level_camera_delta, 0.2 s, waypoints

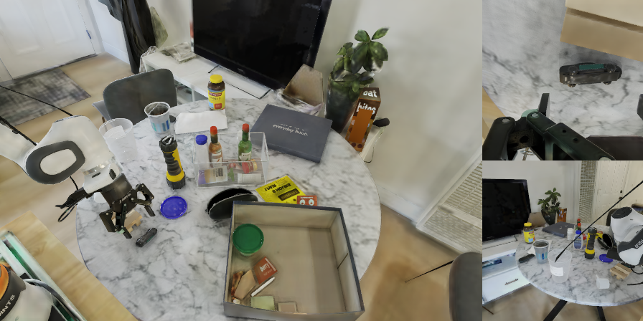R -272 686 410, 41 84 -36, 46 15 87, 88. Camera 743, 1 71 71, 100 -2 0

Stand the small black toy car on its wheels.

R502507498500499500500
